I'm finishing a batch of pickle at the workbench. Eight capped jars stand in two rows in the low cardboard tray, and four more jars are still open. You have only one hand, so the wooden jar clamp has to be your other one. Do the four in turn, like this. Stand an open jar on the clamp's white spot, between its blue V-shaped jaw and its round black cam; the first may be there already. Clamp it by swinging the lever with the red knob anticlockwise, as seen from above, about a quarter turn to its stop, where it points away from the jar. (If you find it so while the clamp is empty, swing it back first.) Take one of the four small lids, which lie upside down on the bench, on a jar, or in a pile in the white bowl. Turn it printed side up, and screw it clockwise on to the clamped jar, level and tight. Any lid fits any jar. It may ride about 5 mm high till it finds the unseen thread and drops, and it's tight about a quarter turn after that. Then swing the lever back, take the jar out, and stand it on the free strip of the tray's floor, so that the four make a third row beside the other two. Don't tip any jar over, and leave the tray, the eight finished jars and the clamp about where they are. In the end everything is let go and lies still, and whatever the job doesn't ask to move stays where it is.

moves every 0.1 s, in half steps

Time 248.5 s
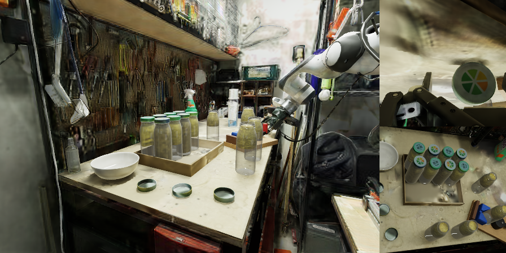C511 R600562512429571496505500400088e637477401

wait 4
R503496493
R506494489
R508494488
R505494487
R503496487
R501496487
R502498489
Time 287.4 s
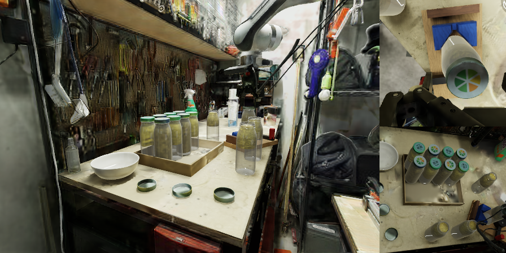C511 R567523463500600499457501590087e607427354

hold
hold
hold
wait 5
R502502500502502500460
R502502500502502500460
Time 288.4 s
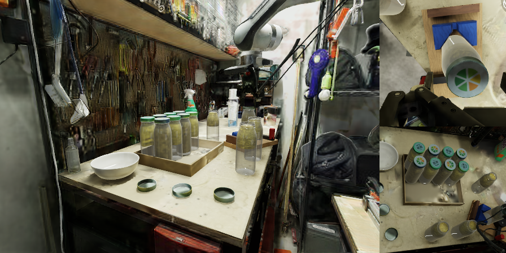C511 R567523463500600499457501590080e607427354

R502502500502502500460
R500502498500502500460
R500502498500502502460
R498500500500500502460
R498500500500500502460
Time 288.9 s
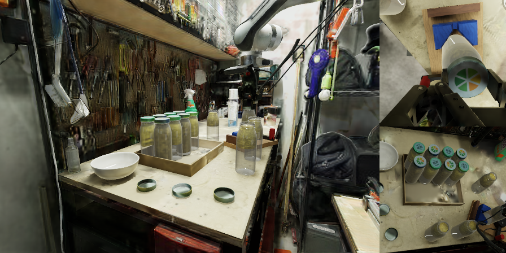C511 R567523463500600499457501590051e607427353

R498500500500500502460
R498500500500500502460
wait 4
R498456500500496500490
R498410500500490500490
R498366500500486500490
R498330502500482500490
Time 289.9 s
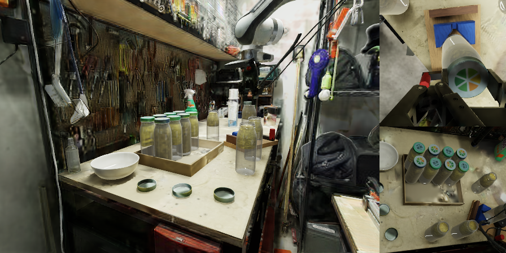C511 R567515463499600499455500589051e609426352

R498320500500480500490
R500324500502478498490
R494360493501476494490
R487394488500476492490
R472434473500472492490
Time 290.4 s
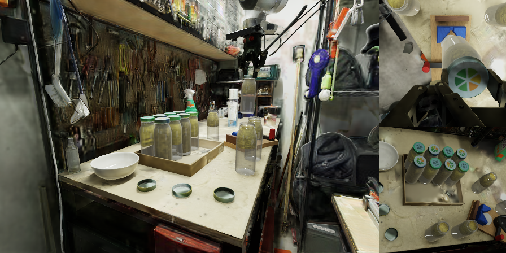C511 R565489460497600500446498584051e613423348

R462462463500468492490
R452486449498464492490
R448500437498464492490
R453508432499464494490
R454514428501464494490
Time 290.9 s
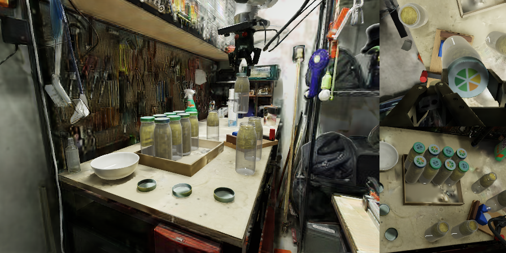C511 R554489450499600499431500572051e613422345

R455514430501464496490
R451514431504464497490
R466508454506472499490
R466508456506472499490
R463510452506470501490
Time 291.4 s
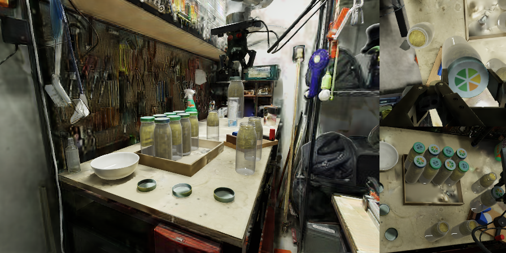C511 R545493437500600497419501559051e615421341

R456514446506466501490
R465508460506472499490
R462508457506472499490
R458508456506470499490
R450512449506466501490
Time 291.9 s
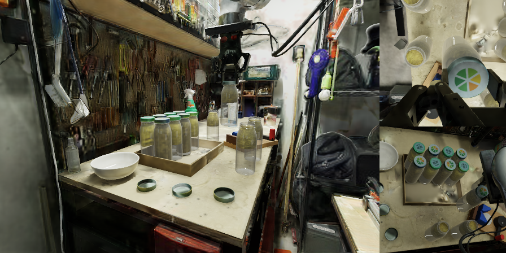C511 R536497426500600498411501545051e616420338

R464506463506472499490
R460508464506472499490
R455510462506470499490
R444512457506466501490
R457506470504472501490
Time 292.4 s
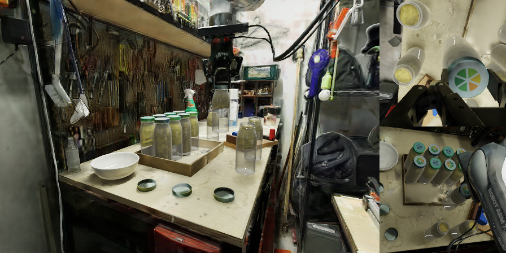C511 R528501417500600498405501532051e616420336

R451508471504472501490
R446510475504470501490
R430514470504466501490
R443512479504472499490
R433516483504472499490
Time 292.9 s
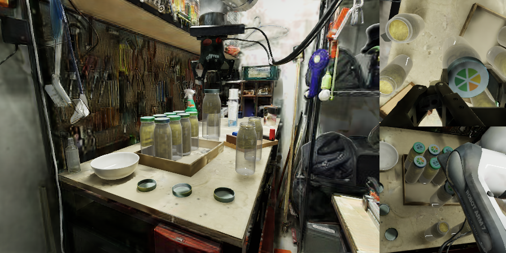C511 R518504407500600499401500514051e613420336

R424518487502470500490
R412520488502466500490
R426512497502474500490
R422512500502476500490
R425510503500478502490
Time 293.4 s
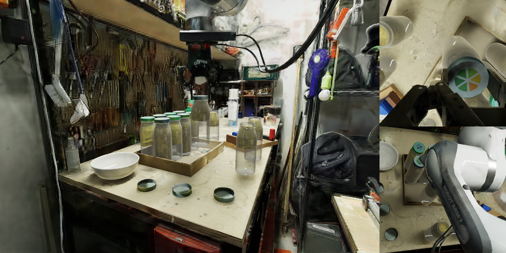C511 R508509402501600500400501499051e608422337

R427510503500478502490
R429510505500478502490
R436508505500480502490
R446504507498486502490
R455506509498488502490
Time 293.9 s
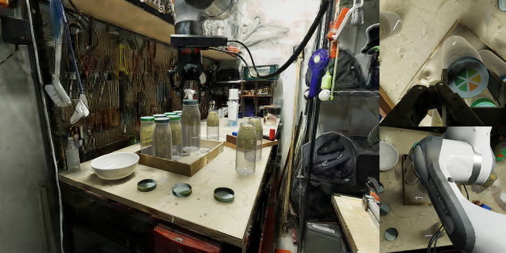C511 R501512399501600501401501489051e602423338

R462506512498490502490
R464508512498490502490
R466510511498490502490
R463510510498490502490
R465510509498492502490
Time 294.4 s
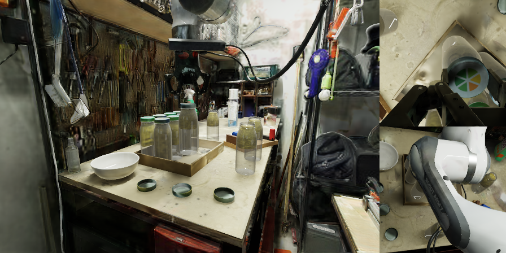C511 R499515399501600501401501485051e601424338

R468504511498492502490
R472500512498494502490
R474496512
R474494514
R474494514
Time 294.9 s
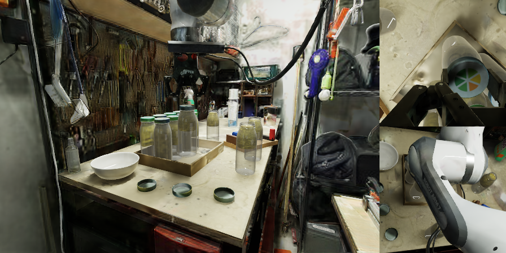C511 R498516399501600501401501484051e600424339

R474494514
R476494513
R484496512
R493498508
hold
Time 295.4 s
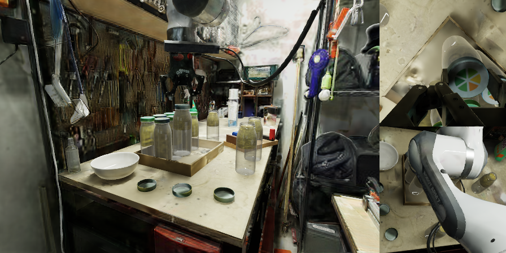C511 R495515401499600500402499482051e597426340

R504498499
R507498494
R507496494
R507498494
R507498494
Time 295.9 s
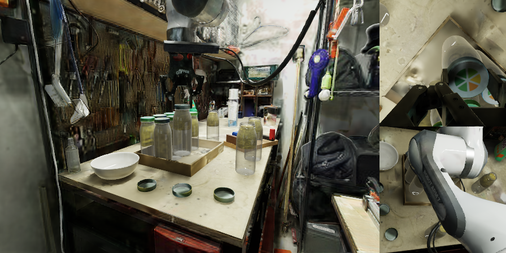C511 R495516401500600500402500482051e597426340

R505498497
R504498497
R504496497
R504496497
R502518498
R500534498
R498548498
R496546499
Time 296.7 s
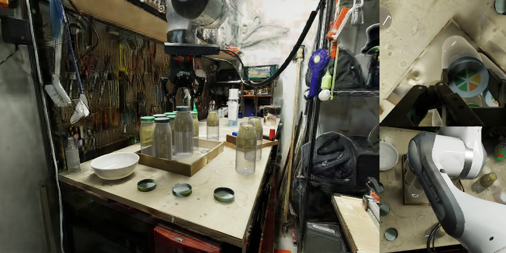C511 R496518400501600499402501482051e597426340

R492548502
R489544504
R489542504
R489540504
R489538504
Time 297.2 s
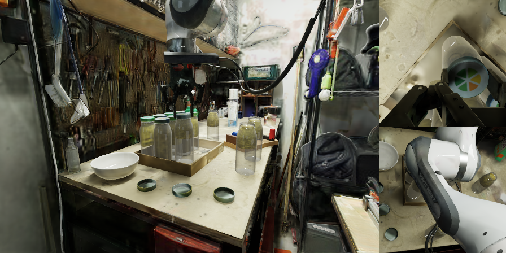C511 R495523400502600499402502482051e595427341

R491536504
R491536504
R491532504
R491526504
R491522504
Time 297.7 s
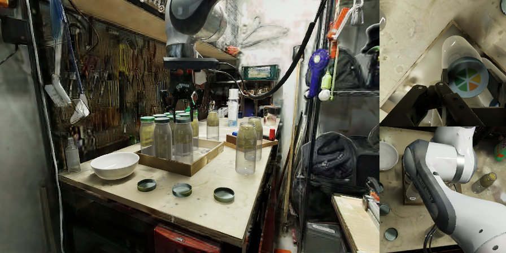C511 R495526400502600499402502482051e594427341

R491518504
R493516504
R493516506
R493516506
R495514503
R496510503
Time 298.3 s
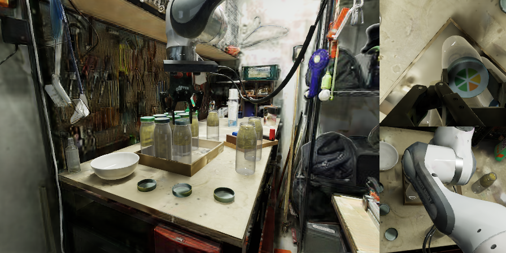C511 R494528400500600500402500482051e594427341

R498504500
hold
hold
R500500500500500500514
R500500500500500500513
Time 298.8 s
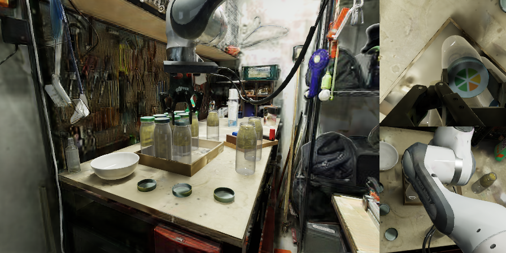C511 R494528400500600500402500482053e594427341

R500498500500500500513
R502498500500500498508
R508476498
R512450498
R541446491500498498500
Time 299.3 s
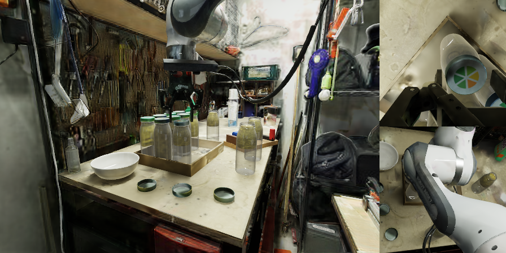C511 R494526401498600500402499482064e595427341

R573450487499496496500
R581464485499494494500
R601480483499492494523
R613490482499490494523
R623496482501490494521
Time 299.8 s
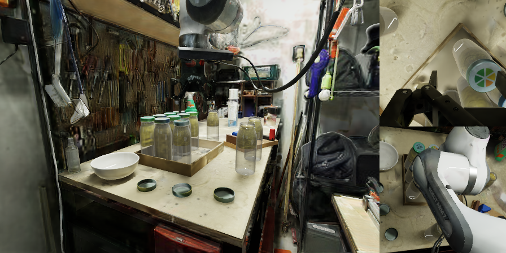C511 R504520398498600499402498481079e605423337

R603496486503490493512
R603496484503490495500
R605496484504490497500
R614496486504490497500
R594496492506490499500
